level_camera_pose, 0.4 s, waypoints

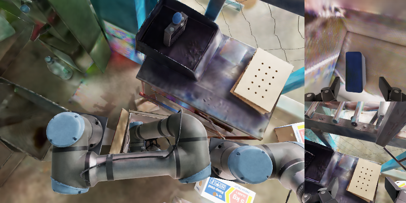R 447 485 286, 9 88 47, 98 0 -19, 88. L -43 1374 -4, -24 94 22, 97 22 14, 75. Camera 1527, 0 98 20, 100 0 0
R612621321509588547598500481088 L489844249476594522597522514075

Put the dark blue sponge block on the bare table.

L486858251476595520597521515082
